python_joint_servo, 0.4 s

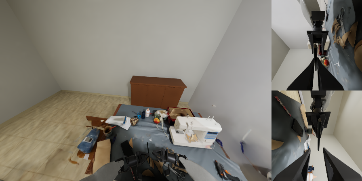R joints 6 -45 37 92 80 38 -37, 380 -96 150, 26 97 0, 0 0 100, 37. L joints 8 42 -61 -96 -70 -19 -28, 362 -39 157, 27 -96 1, 1 0 -100, 8. Torso joints -47. Base. Camera 152 57 882, 83 -1 -55, 0 -100 1
right.servo_j([0.106, -0.778, 0.640, 1.606, 1.399, 0.656, -0.646])
right.gripper.move(0.037)
left.servo_j([0.144, 0.735, -1.066, -1.669, -1.230, -0.332, -0.492])
left.gripper.move(0.008)
torso.move(-0.047)
base.move(0.000, 0.000, 0.000)

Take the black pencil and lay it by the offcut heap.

right.servo_j([0.096, -0.767, 0.644, 1.606, 1.390, 0.651, -0.608])
right.gripper.move(0.038)
left.servo_j([0.144, 0.735, -1.066, -1.668, -1.231, -0.336, -0.492])
left.gripper.move(0.002)
base.move(0.000, 0.000, -0.001)
